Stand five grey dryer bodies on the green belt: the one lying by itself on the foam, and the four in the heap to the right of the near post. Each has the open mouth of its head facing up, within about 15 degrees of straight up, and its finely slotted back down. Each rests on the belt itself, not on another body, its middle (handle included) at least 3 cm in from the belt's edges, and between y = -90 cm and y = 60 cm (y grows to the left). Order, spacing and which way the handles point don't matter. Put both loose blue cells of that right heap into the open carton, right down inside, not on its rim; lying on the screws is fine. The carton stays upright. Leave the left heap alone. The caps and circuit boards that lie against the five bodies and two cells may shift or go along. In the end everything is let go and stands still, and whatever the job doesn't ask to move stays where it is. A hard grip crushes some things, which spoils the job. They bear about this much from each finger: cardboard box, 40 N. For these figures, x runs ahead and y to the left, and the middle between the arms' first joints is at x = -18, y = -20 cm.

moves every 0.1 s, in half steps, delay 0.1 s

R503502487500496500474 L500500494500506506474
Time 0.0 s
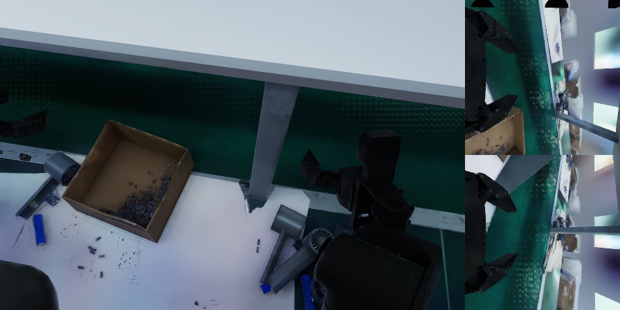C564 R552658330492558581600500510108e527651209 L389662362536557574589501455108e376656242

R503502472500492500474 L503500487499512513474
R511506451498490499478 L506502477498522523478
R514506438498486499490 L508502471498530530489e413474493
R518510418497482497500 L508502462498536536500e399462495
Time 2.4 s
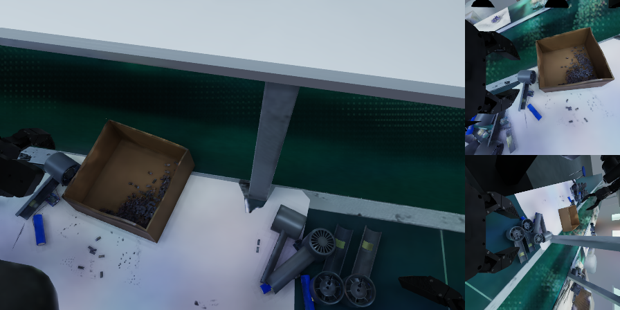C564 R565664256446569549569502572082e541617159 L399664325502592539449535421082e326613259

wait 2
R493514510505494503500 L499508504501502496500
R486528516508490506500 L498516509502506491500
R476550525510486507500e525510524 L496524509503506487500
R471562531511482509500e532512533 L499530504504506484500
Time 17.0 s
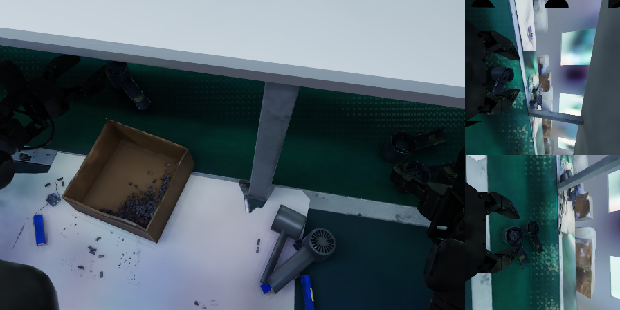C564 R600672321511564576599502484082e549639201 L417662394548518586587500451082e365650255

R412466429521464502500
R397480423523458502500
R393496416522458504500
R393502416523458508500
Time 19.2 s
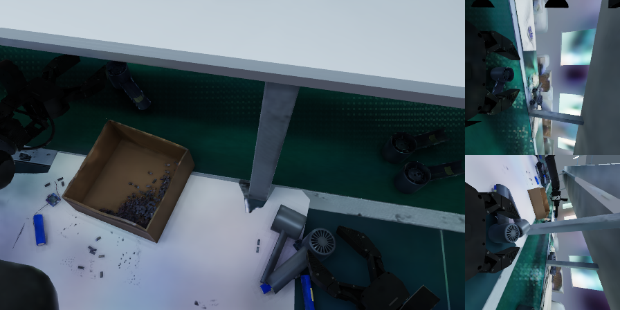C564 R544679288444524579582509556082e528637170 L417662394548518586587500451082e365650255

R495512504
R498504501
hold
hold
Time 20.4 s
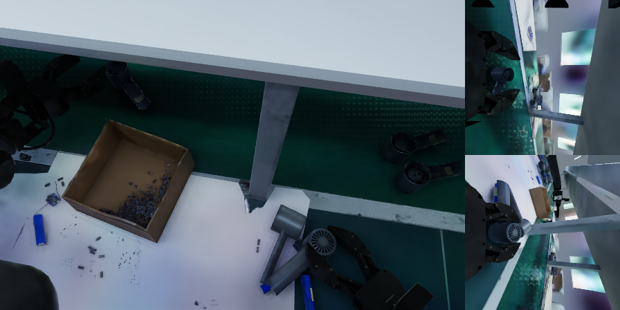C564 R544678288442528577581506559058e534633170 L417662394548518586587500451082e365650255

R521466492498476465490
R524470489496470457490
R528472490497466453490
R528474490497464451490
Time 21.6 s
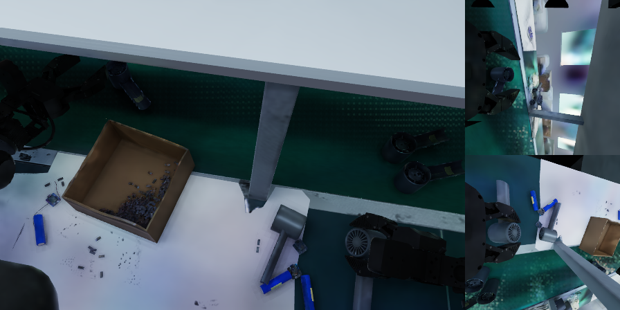C564 R561676285476592531517472595058e564611178 L417662394548518586587500451082e365650255

R505532511481484447490
R503532512481482447490
R500538506482484457490
R498540507484486465490
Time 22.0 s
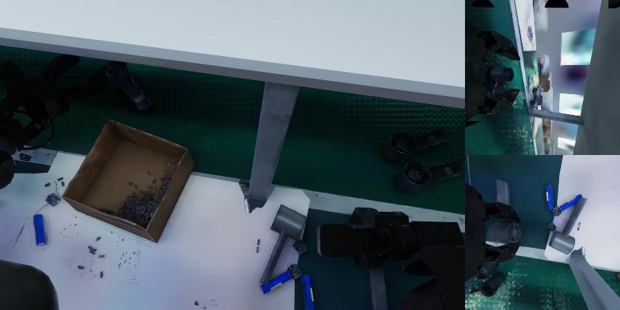C564 R564682287510598517500482598058e574602190 L417662394548518586587500451082e365650255

R499538504489492476490
R497532503494492485490e521468561
R496524499496494493490e509484533
R498516501
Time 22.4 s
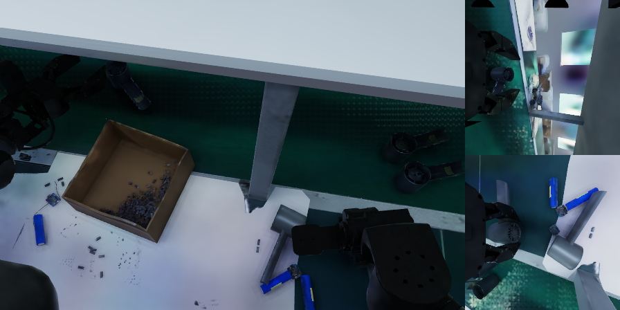C564 R564689288521597513494488599058e579595202 L417662394548518586587500451082e365650255

R501506502
hold
hold
hold
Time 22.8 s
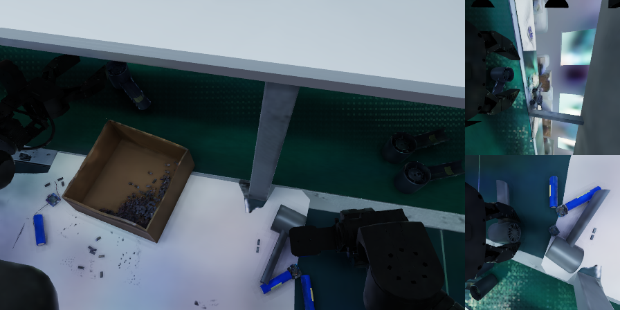C564 R564689288522597513494488599058e580594204 L417662394548518586587500451082e365650255

hold
R498502501500500500525
R498500501500500500525
R500500500500500500522
R498500501500500500510
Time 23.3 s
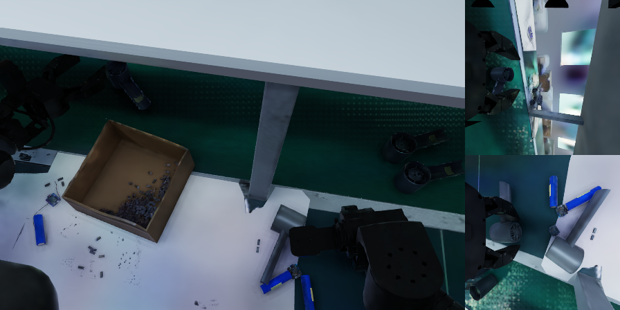C564 R565689288522597513494488599079e580594204 L417662394548518586587500451082e365650255

R495488497
R495474497
R493458498501500504500
R492446500500500508500
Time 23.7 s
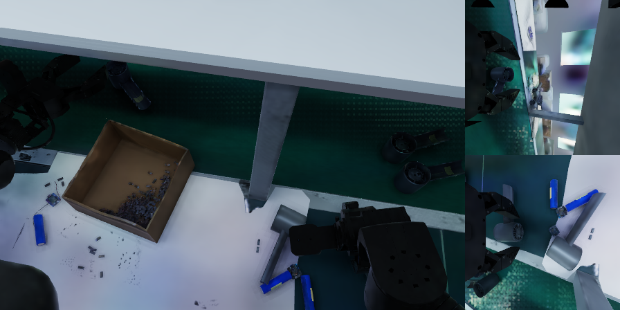C564 R564685287521597512494489599081e579596201 L417662394548518586587500451082e365650255

R503440510501498518500
R511438518501498527500
R536452523502500535500
R545464527503498541500
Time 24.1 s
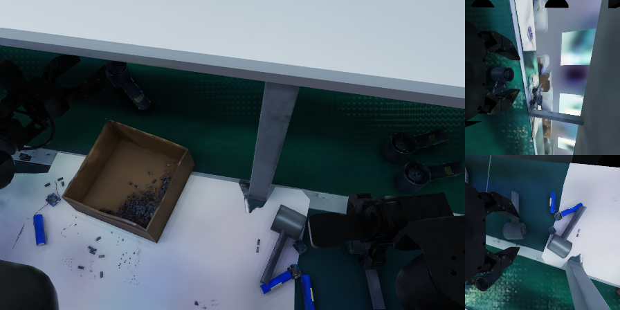C564 R564674289501599511492489599081e576599195 L417662394548518586587500451082e365650255

R557484517503498541500
R558498507505498538500
R559512496505498534500
R554520487507496531500
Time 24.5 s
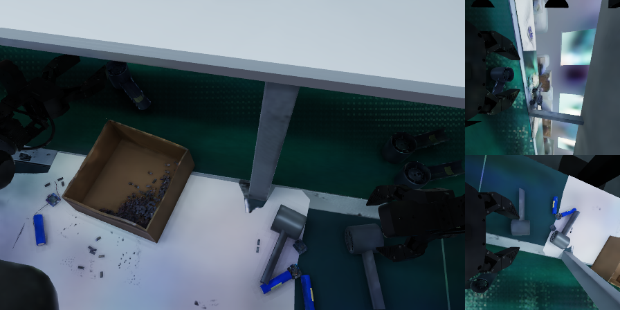C564 R574673290472595514492483598081e577599198 L417662394548518586587500451082e365650255

R548524480505498526500
R543526477503498518500
R525518487500500508500
R515508494
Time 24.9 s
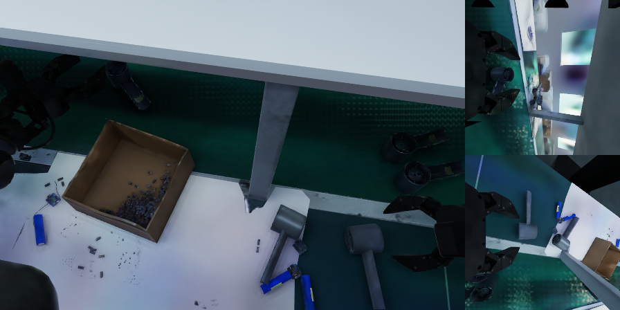C564 R581677287459590516493479598081e579596204 L417662394548518586587500451082e365650255

hold
hold
R495510505
R491522507501500502500
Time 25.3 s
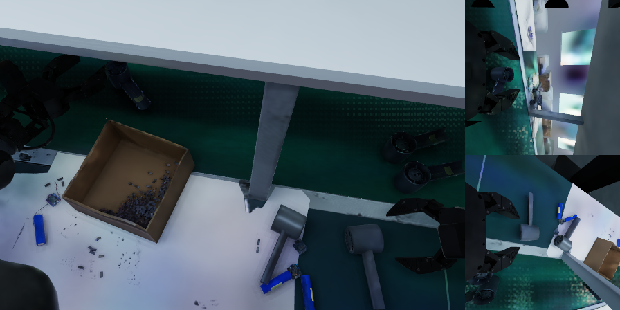C564 R581678287459590516493479598081e579596205 L417662394548518586587500451082e365650255

R487538506
R486546508501500502500
R482542509
R480538510
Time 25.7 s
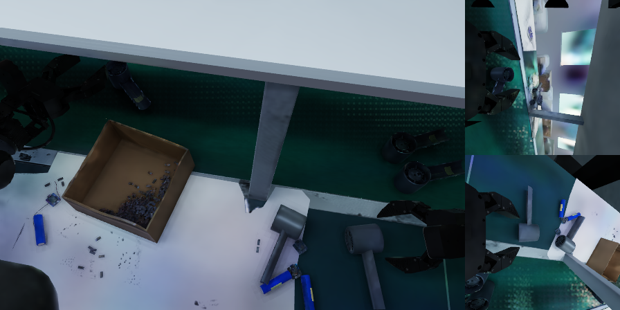C564 R578686288458589516493479597081e579599208 L417662394548518586587500451082e365650255

R488526508
R493516506
R499506502
hold
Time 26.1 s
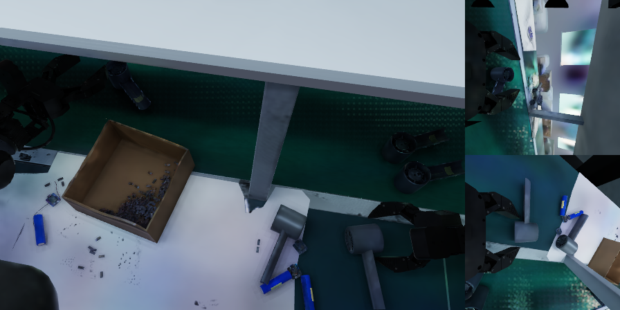C564 R576690289457589517493478597081e578603208 L417662394548518586587500451082e365650255

hold
hold
R500502500500500500460
R500502500500500500460
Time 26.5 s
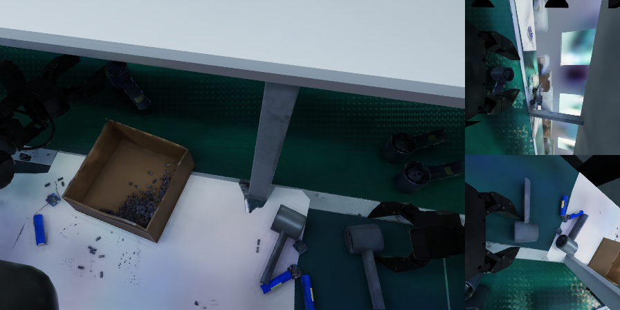C564 R576690289457589517493478597074e578603208 L417662394548518586587500451082e365650255

R498502501500500500460
R498500501500500500460
R497490505502498499460
R495480512503496497460
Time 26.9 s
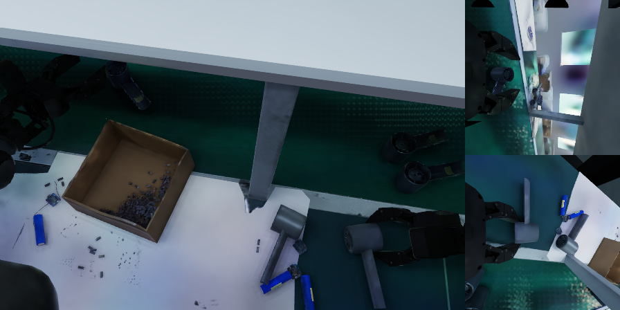C564 R576690289457589517493478597059e578603208 L417662394548518586587500451082e365650255

R489468536509490489490
R483464557514482482490
R470462585520474474490
R463458610526470468490
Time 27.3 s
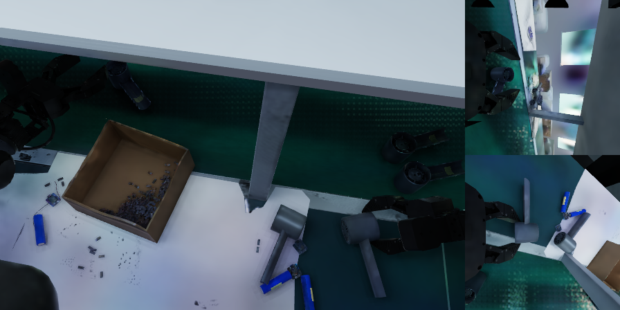C564 R574685299468593519478473594059e578602211 L417662394548518586587500451082e365650255

R452458626530464465490
R450460631531462464490
R448462633531464464490
R453462629531466464490
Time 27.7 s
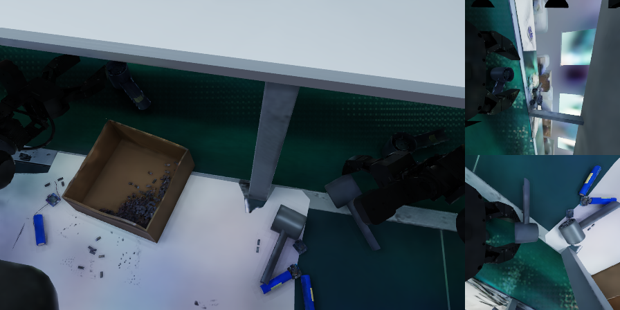C564 R566679323488594532447467578059e575609221 L417662394548518586587500451082e365650255

R461468619533468462490
R469474613535470461490
R478486600535472461490
R484492592534476459490
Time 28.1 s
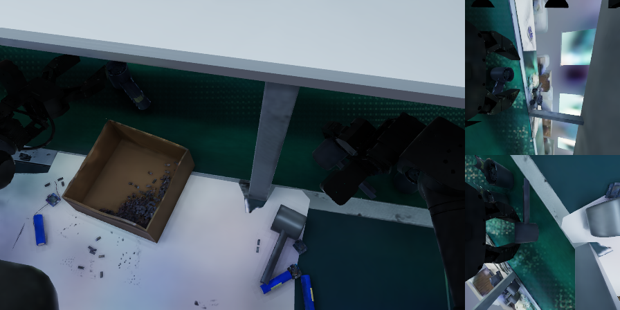C564 R562676346506584553423470556059e570616230 L417662394548518586587500451082e365650255

R488496584532480460490
R488498582533480462490
R492502581533480462490
R489504580533480462490
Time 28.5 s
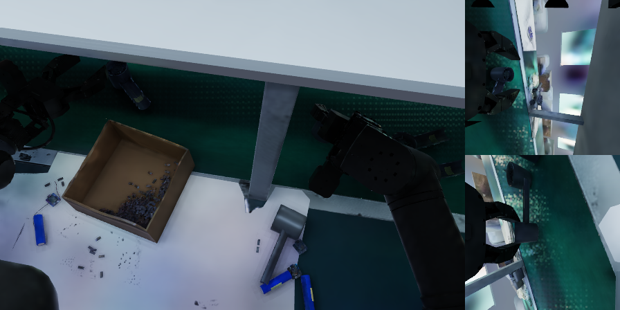C564 R562675364520564574409485538059e566620235 L417662394548518586587500451082e365650255

R492512567528484467490
R492522554522486473490
R496526537514490482490
R498526523509496489490
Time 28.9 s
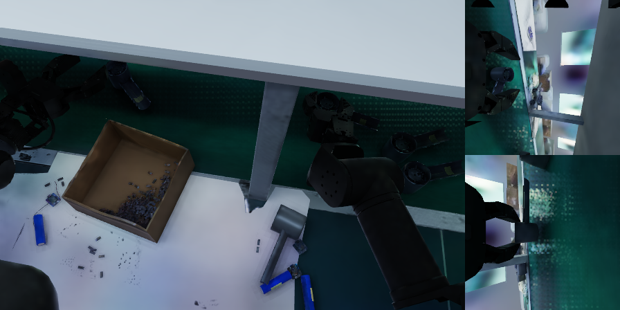C564 R560679375523546586404499527059e561625238 L417662394548518586587500451082e365650255

R501518512505498495490
R499514502
hold
hold
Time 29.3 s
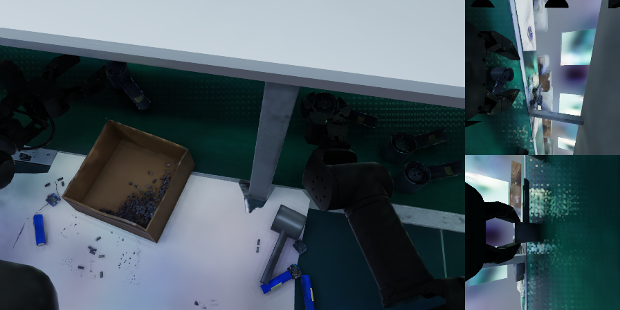C564 R561681377523544587403500526059e559627239 L417662394548518586587500451082e365650255

hold
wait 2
R500502500500500500523
R500502500500500500523
R500502500500500500521
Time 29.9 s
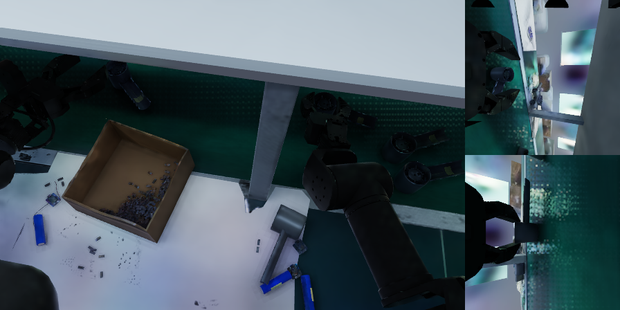C564 R561682377523544587403500526073e559627239 L417662394548518586587500451082e365650255

R498498501500500500509
R499486496
R497474490
R500456477501504504500
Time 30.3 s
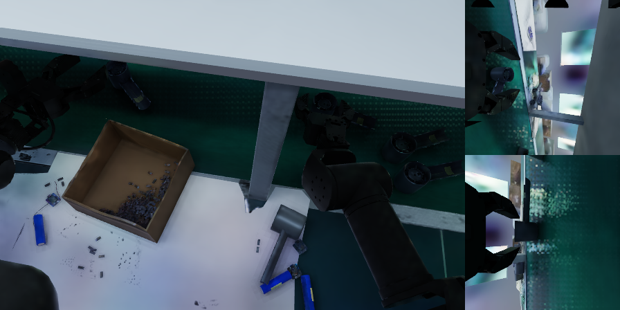C564 R560680376523544587403500526082e561626237 L417662394548518586587500451082e365650255

R501446466502508506500
R500438450504514513500
R501436435503520520500
R504440420506528527500
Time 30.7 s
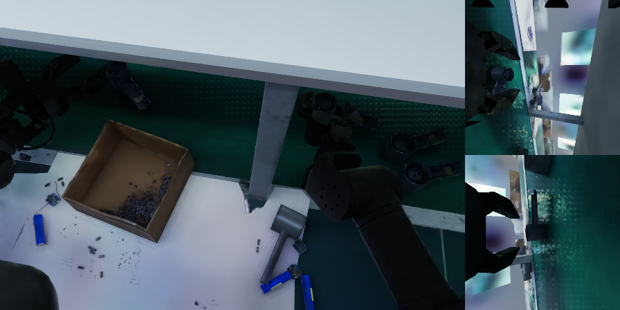C564 R559669366528546584407490536082e565623229 L417662394548518586587500451082e365650255

R504444412505532534500
R504452403505534538500
R506450403506538538500
R500460402505538538500
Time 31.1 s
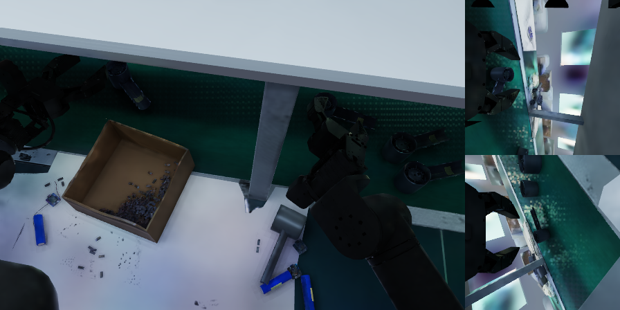C564 R561657348537551578426465558082e569621215 L417662394548518586587500451082e365650255

R490466405503536541500
R476484409501536539500
R461500413501538539500
R440524419500536544500
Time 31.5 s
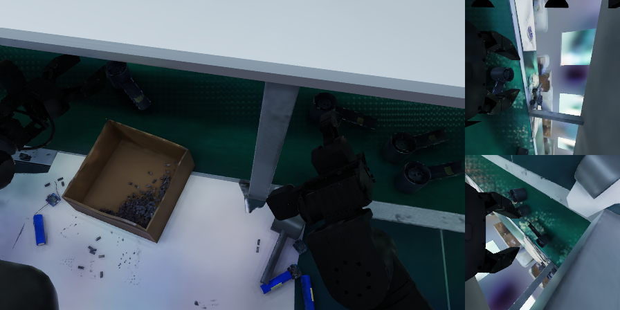C564 R557654329541562567458448574082e565625205 L417662394548518586587500451082e365650255

R425538426500536544500
R415552426496536545500
R407556428496534545500
R408556430496534545500
